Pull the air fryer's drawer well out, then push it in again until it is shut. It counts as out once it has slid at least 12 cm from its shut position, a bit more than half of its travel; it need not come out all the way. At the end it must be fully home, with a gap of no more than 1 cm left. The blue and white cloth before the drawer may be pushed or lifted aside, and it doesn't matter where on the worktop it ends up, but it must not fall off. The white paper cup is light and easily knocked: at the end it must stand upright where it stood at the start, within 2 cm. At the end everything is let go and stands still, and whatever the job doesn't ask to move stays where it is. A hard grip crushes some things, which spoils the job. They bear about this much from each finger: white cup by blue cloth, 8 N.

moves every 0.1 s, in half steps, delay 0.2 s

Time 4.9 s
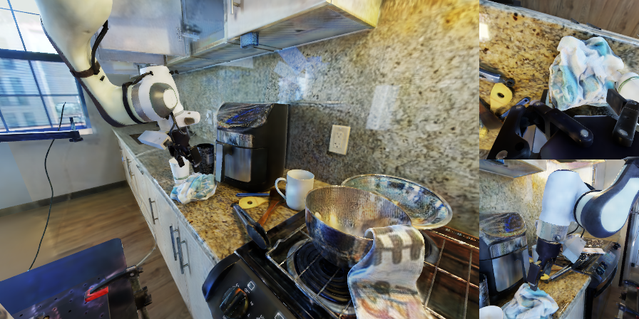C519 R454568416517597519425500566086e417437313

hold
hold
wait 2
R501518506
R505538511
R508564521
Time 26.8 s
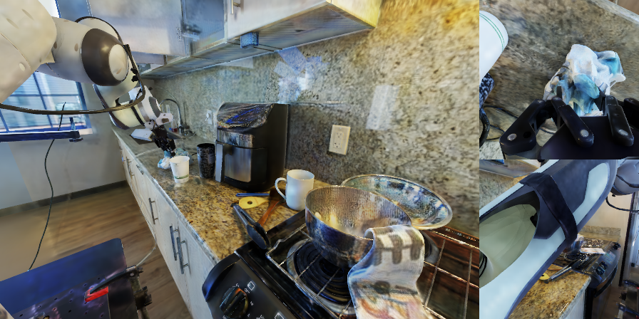C519 R409576493520594528418500557047e412478362

hold
hold
hold
hold
hold
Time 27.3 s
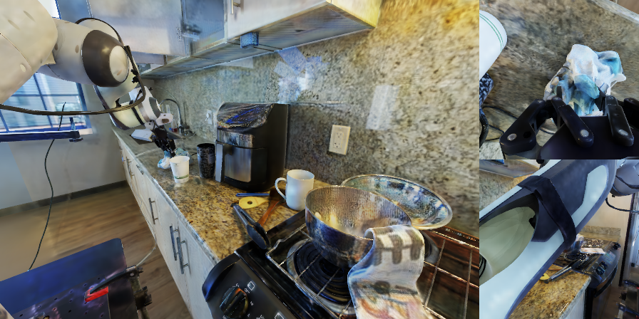C519 R409576493520594528418500557047e412479362

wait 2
R501500497498500501538
R501500497498500501538
R502500499500500500538
R500500500500500500532
R500500500500500500523
R500500500500500500515
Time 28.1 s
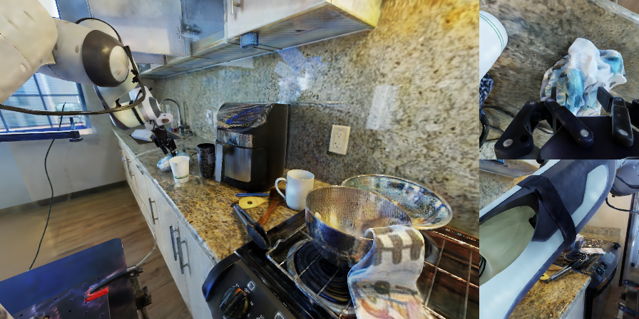C519 R409576493520594528418500557067e412479362

R500500500500500500506
hold
hold
hold
hold
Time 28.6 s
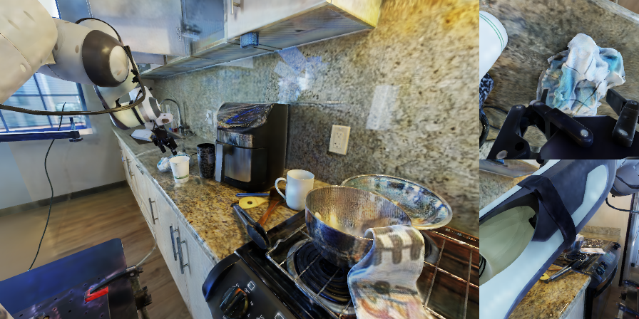C519 R409576493520594528418500557085e412479362

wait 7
R499478494
R496458490
R495414480
R491376466
R495348447
R502338428
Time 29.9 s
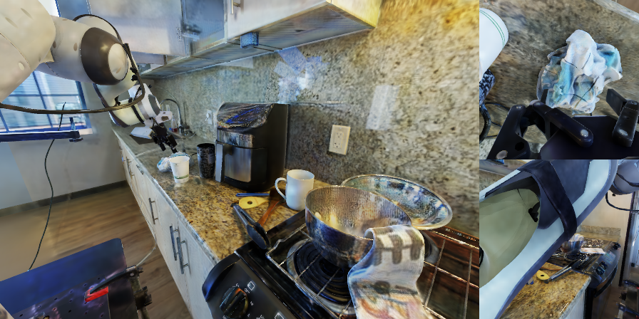C519 R409571493520594529418500558085e412476361

R531360398498502501500
R554386375497504499500
R569432365
R572466366497504499500
R567486373500504500500
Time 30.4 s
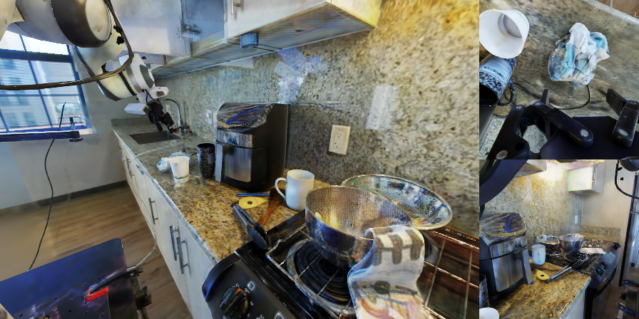C519 R414543484522593529420500560085e413460349

R545496401
R542498408503500501500
R544496409504500500500
R551494404506502501500
R544492419
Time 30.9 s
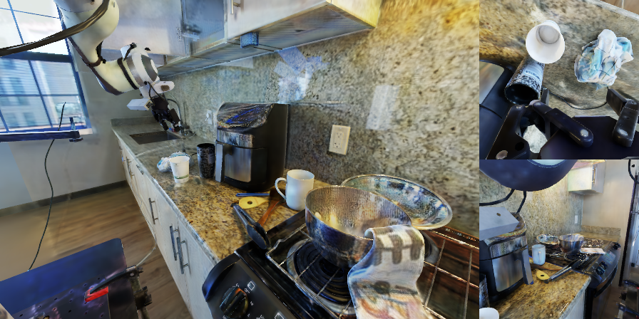C519 R424542470524593527422502562085e415449338

R548490414506502501500
R551490412506502499500
R557490406506502499500
R546490419506502499500
R547490417506502499500
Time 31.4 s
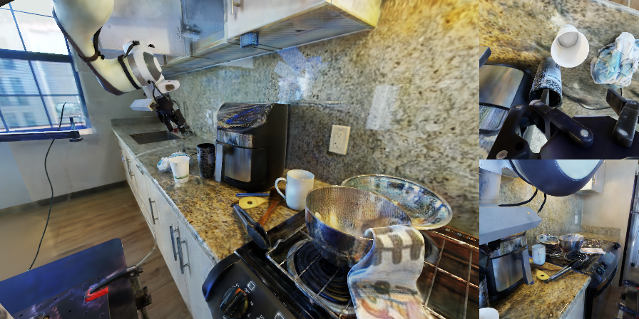C519 R434541459525593527424502565085e415444329

R550490414507502500500
R556490409507502500500
R547490421507502500500
R549488420508502497500
R551490419508502497500
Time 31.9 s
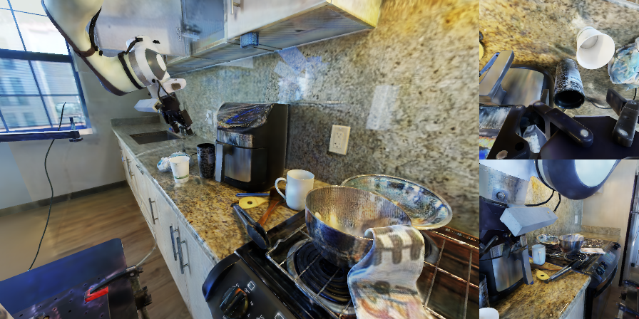C519 R444541448527592527426502567085e414439320

R557490413508502497500
R546490427506502499500
R554490431507502500500
R561490436507500500500
R573492436509500499500
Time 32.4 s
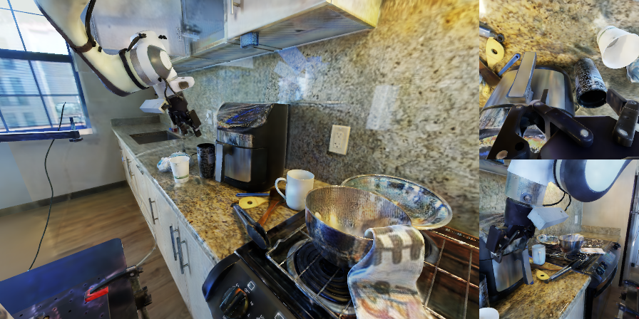C519 R455540437529592527428502569085e413436313

R561492446508500497500
R561494455506500499500
R556494465
R556492472506498499500
R553494476506498499500
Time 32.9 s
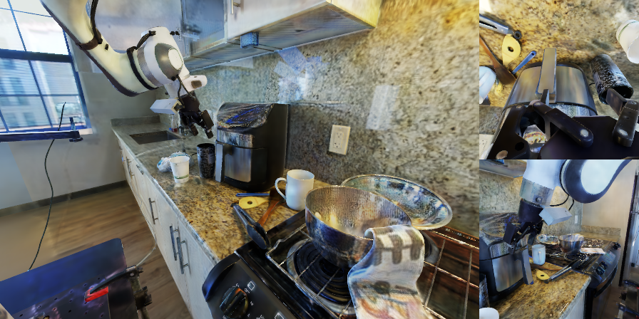C519 R467540429529592528429502570085e413435309

R545494481506498499500
R531496485507498500500
R525496491507498500500
R522498493
R523498495
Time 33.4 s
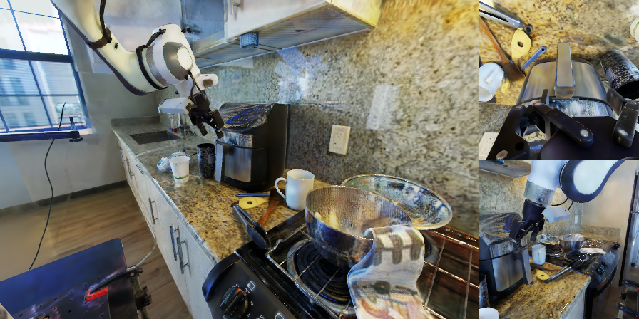C519 R476539426530591528429502570085e414435308

R523500495
R526500496
R527500498
R522500501
R517500504
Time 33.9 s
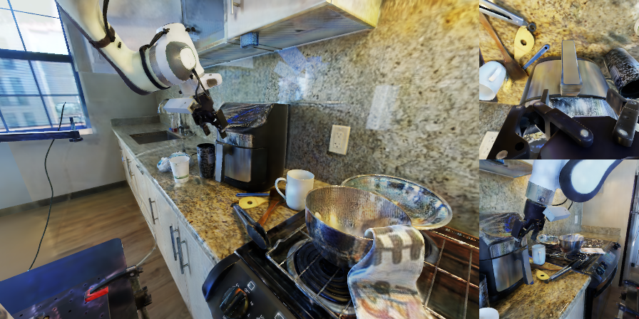C519 R479539425529591528429501570085e415435308

R512500504
R510500505
R509500504
R509498504
R508500502
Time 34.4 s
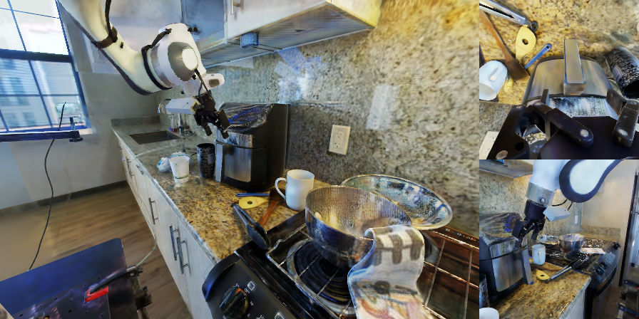C519 R480539424529591529429501570085e415435308

R504502500
hold
R496502498
R493502497
R493500497
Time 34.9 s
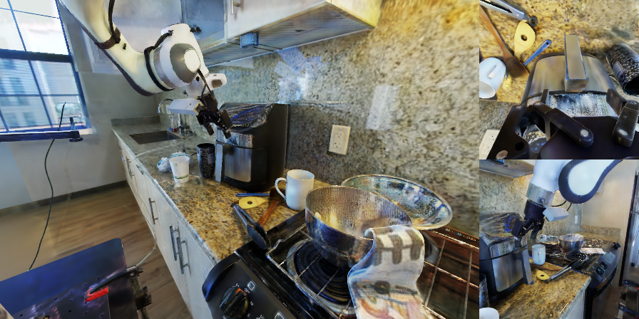C519 R482539425529590531428500570085e416436309

R493500497
R496498498
R496498498
R498496497
R498496497
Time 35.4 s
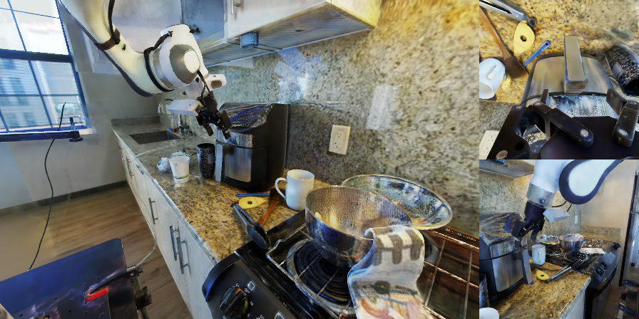C519 R482539425529591531428500569085e416436309

R499496498
R501496497
R501496497
R501496497
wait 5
R503520505
R507538512
R512550519498502501494
R516556525500502500494
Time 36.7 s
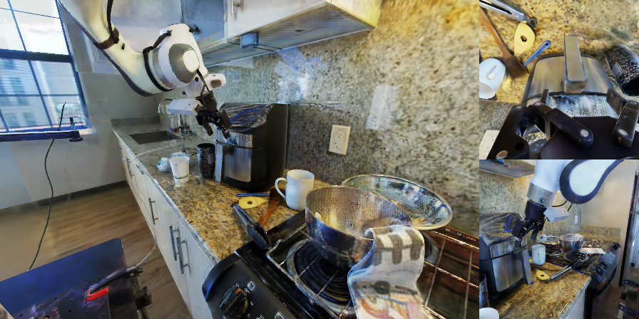C519 R481540425529591531428500569085e416436309

R521554530499502498494
R523548530
R523536530
R523528530502502496494
R524524527502502496494
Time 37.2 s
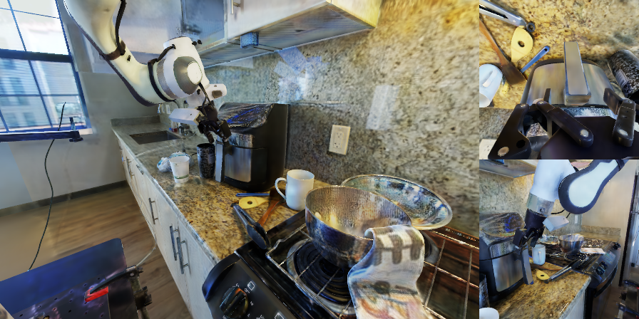C519 R481547425528591530428500569079e419437312

R526524526501502497495
R525524525
R524524527
R523520526501502497460
R522518524502502496460
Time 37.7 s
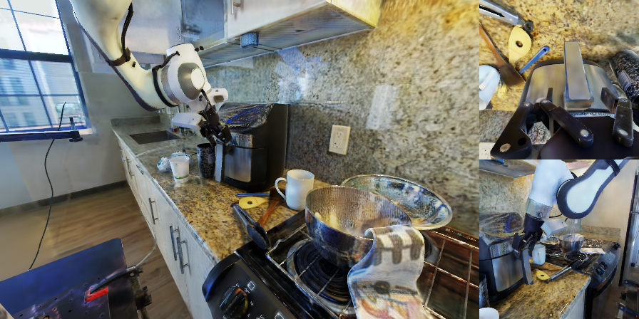C519 R482550427528591530428499570073e420438314

R520514521502502496460
R517512520501502497460
R516510518501502497460
R516510518501502497460
R517510516501502497460
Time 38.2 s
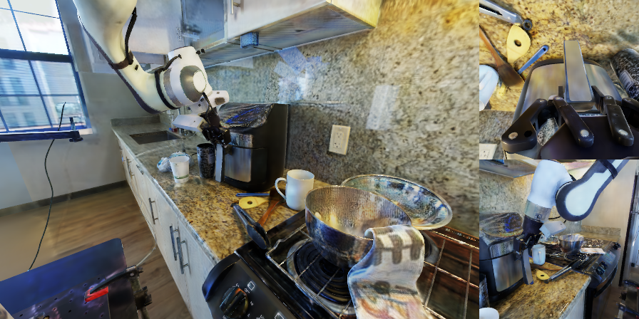C519 R483551428528591530428499570042e421439316

R513510513499502498460
R500500500500500500460
hold
R499500498
R498498497
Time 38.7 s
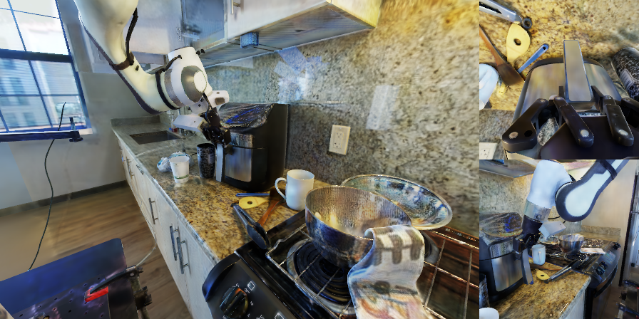C519 R483551428529591530429500570042e421439315

R497498495
R497498495
R485498483
R472498470
R451498448
R431498427
R430498426
R420498418
R418498414
R425498422
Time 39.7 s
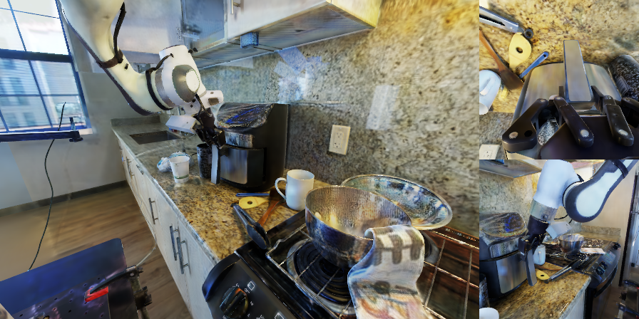C519 R478551423529591530428499570042e418437311

R427496425
R433496431
R439496437
R445496442
R452496450
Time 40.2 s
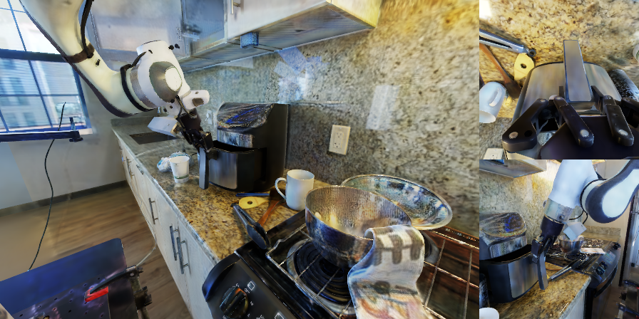C519 R468551412529591530428499570042e411434302

R459496457
R464496461
R466496465
R469496465
R470496467
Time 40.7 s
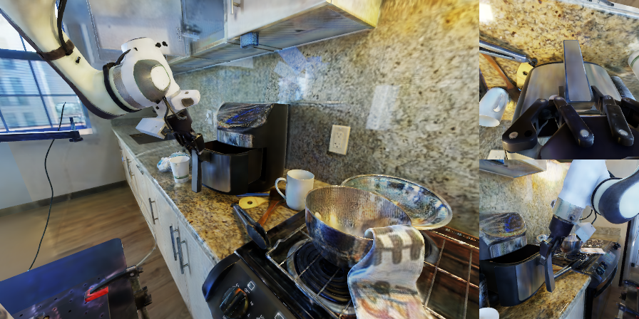C519 R463551407529591530428499570042e407433297

R470496467
R473496472
R478496476
R483496480
R484496482
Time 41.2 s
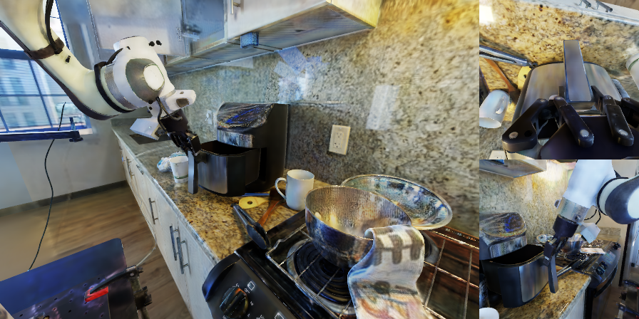C519 R461551405529591531428499570042e405433295

R485496483
R486496485
R490496487
R493496493
R498496497
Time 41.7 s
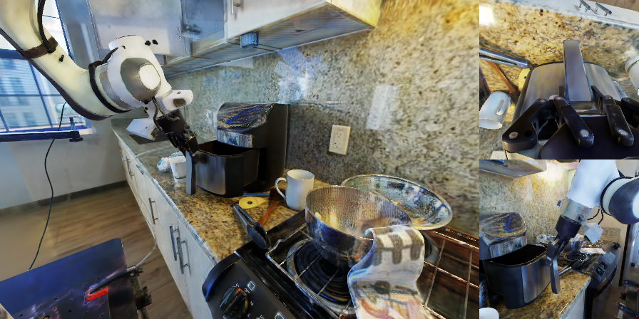C519 R459551403529591530428499570042e404433293

R503496501
R505496504
R505496504
R505496504
R518496517
R531496530
R553496552
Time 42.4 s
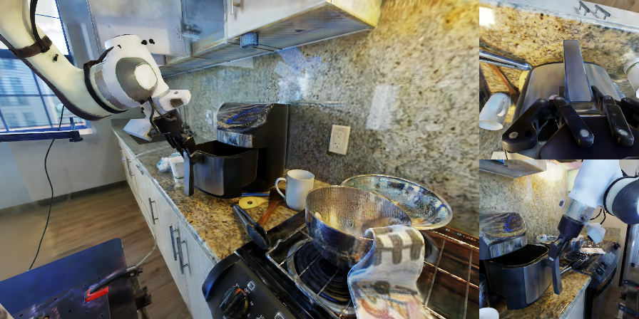C519 R458551402529591530428499570042e403433293

R573496572
R576496577
R587496587
R593496593
R585496584
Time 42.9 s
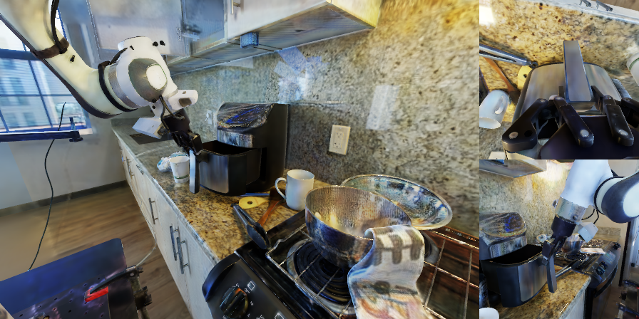C519 R464551408528591530429499570042e408433298

R582496583
R578496576
R572496571
R560496559
R554496553
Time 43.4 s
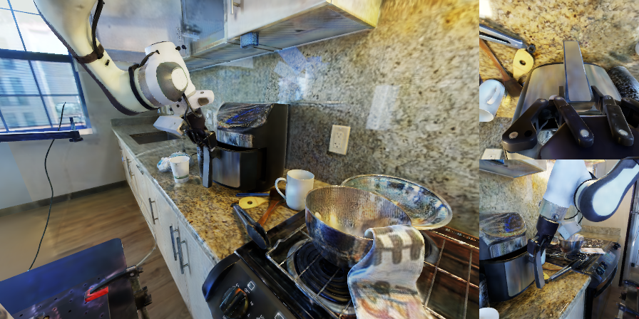C519 R474551418528591529429499570042e414435307

R548496548
R546496544
R543496542
R537496536
R537496536
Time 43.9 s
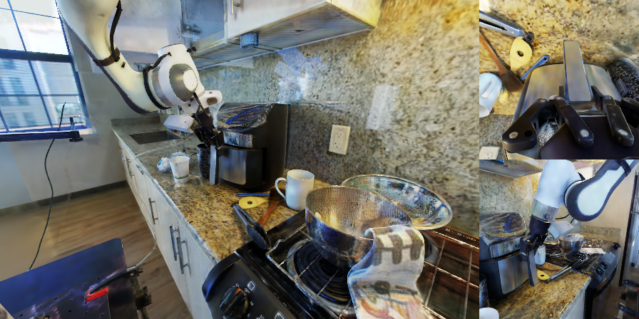C519 R478551423528591529429499570042e418437312

R537496536
R537496536
R536496534
R533496531
R529496527
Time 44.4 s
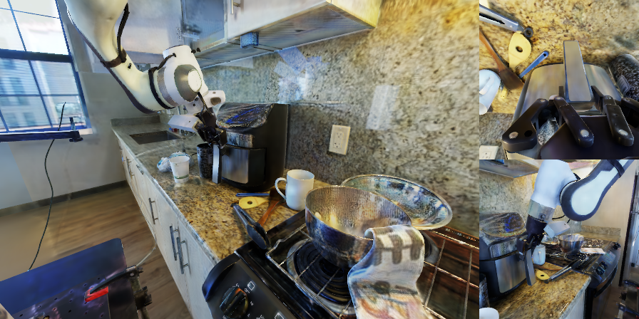C519 R480551425528591529429499570042e419438314

R528496525
R524496523
R524496523
R522496520
R517498516
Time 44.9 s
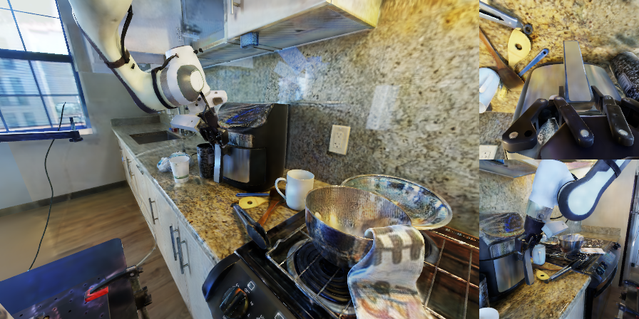C519 R482551426528591529429499570042e420438315

R512498511
R508498505
R507498503
R507498503
R502496499502500499540
R499496494502500499540
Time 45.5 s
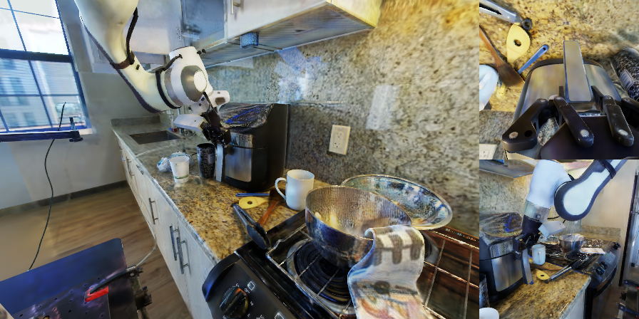C519 R483551428528591529429499570042e422439316

R499496494502500499540
R494504490500500500537
R480504475498498501529
R472498466496498500520
R459472453494498501511
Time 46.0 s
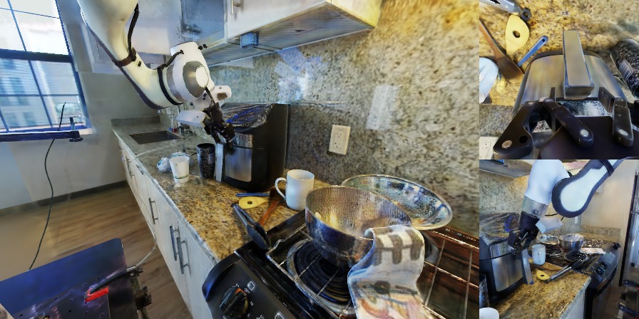C519 R486547431530590532429499570070e421439316

R447448441495498503500
R435432430493498504500
R428426422493498504500
R431444423493498504500
R436466427493498504500
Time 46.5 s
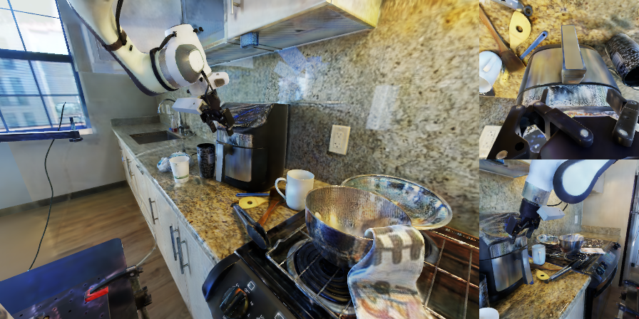C519 R483533429531589533429498570085e416436309

R448498438492498505500
R458524451492500505500
R466538460492500505500
R469544465492498505500
R470544467492498505500
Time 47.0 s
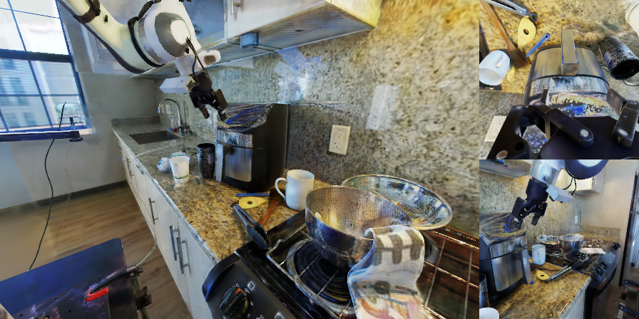C519 R479523424531589533429499570085e409433301

R471542469493498504500
R473534472495500503500
R480522479
R488508489
R495500496
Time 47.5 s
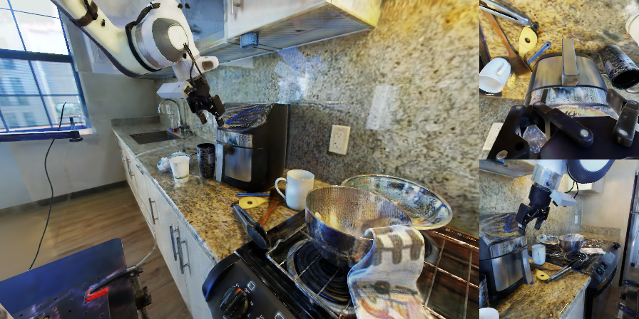C519 R476528420529591530428500570085e409433300

R501496502
R503498505
R503500508
R503500508
R503500508
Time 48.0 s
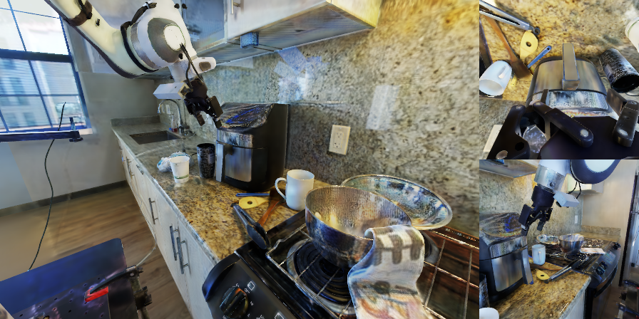C519 R475528419529591530428500570085e408433299

R503500508
R501502506
R503502505
R503502505
R502504503
R502504503
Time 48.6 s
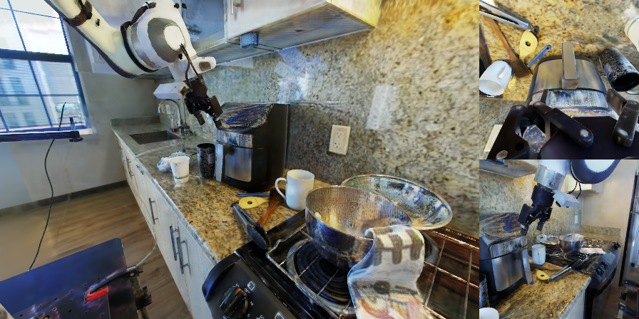C519 R475528419529591530429499570085e408433299

R502504503
R502502503
hold
hold
hold
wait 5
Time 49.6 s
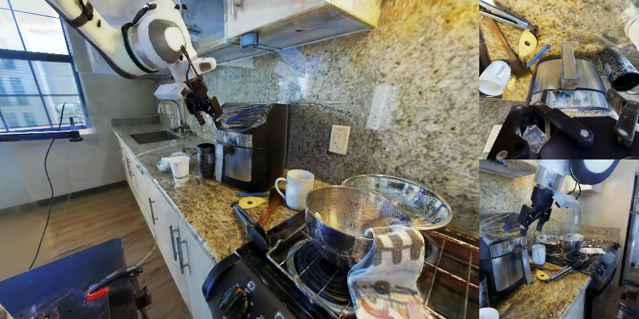C519 R475528420529591531429499570085e408433299

hold
hold
hold
hold
hold
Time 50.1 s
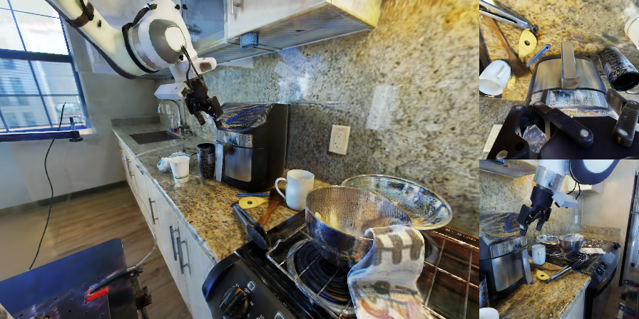C519 R475528420529591531429499570085e408433299

hold
hold
hold
hold
hold
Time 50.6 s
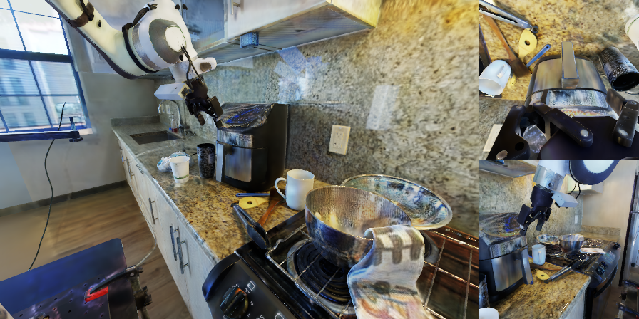C519 R475528420529591531429499570085e408433299

done
